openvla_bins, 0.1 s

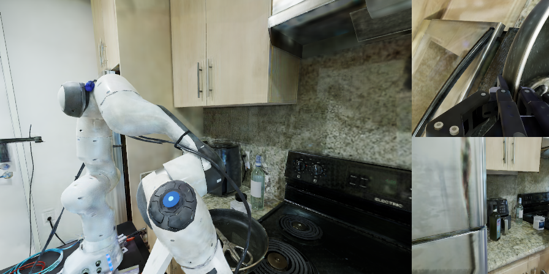R 16 355 445, 17 77 62, 28 -64 72, 9. Camera 549, -1 -99 -15

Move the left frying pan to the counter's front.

130 121 126 128 117 126 0
